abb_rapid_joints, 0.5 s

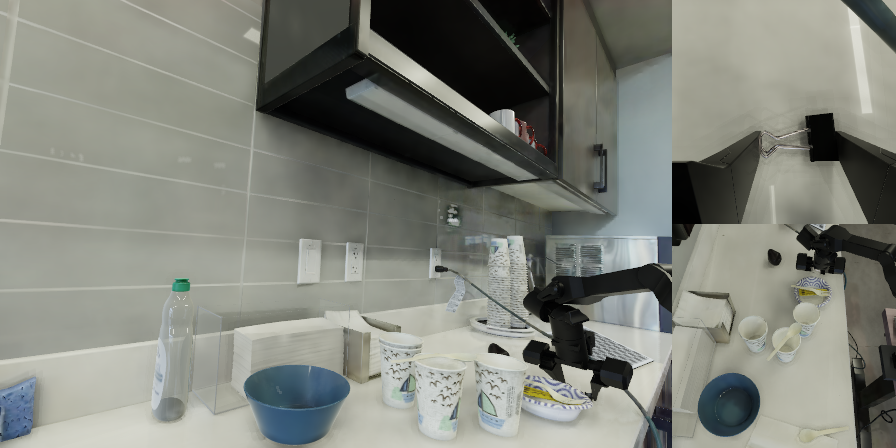R joints -38 125 111 -62 21 54, 340 -344 15, -4 -43 -90, -100 8 1, 51. Camera 151 564 295, 75 -66 8, -66 -75 6
MoveAbsJ [-38.0,125.2,111.3,-61.9,21.2,53.6], vmax, fine, tool0;
g_MoveTo 50.6;

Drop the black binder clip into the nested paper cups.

MoveAbsJ [-37.4,121.3,116.9,-68.0,16.7,49.3], vmax, fine, tool0;
g_MoveTo 45.9;
